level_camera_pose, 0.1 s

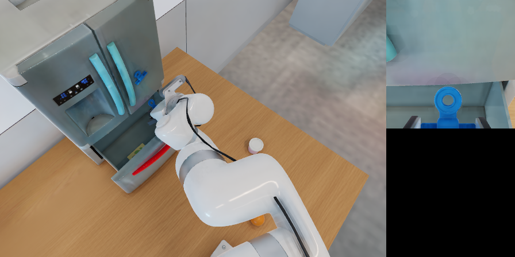R -113 738 433, -48 76 44, 67 1 74, 49. Camera 952, 1 90 44, 100 -1 0
R472685358452576544567501574049

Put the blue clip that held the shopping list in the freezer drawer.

R469692360457581539567500574006
